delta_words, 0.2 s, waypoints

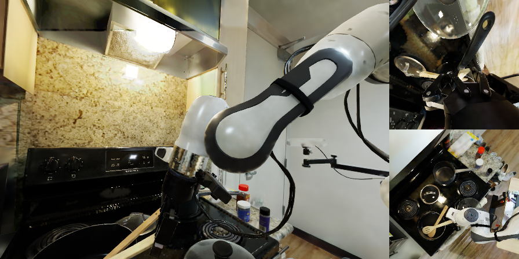R -72 250 350, -31 95 -3, 12 0 -99, 55. Camera 373, 0 -1 100, 100 -5 0

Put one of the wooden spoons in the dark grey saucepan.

R left 10 down 7 ccw 1 tipleft 2 close 1
